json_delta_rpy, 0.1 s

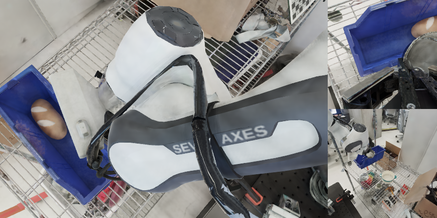R 632 318 195, 24 41 -88, 94 -33 11, 3. Camera 417 325 748, 25 -24 -94, -70 -71 0

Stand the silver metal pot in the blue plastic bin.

{"arm": {"position": {"x": 0.3, "y": 7.0, "z": -0.9}, "grip": 0.00}}
